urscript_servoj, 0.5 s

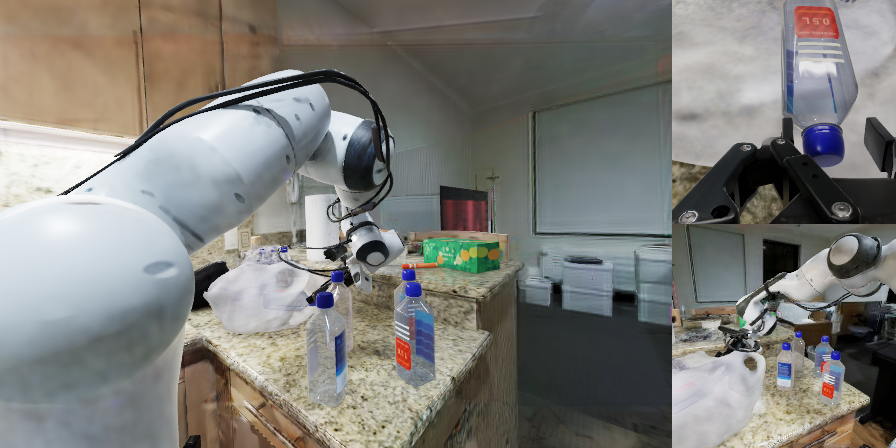R joints -9 50 27 -87 39 115 57, 608 324 45, -32 77 -55, 92 38 0, 56. Camera -48 -280 319, 80 60 -4, 60 -80 -4
servoj([-0.1624, 0.8656, 0.4737, -1.5115, 0.6776, 2.0041, 0.9978])
rq_move(96)

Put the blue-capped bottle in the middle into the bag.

servoj([-0.1890, 0.7828, 0.4633, -1.5566, 0.6438, 1.9889, 1.0052])
rq_move(98)
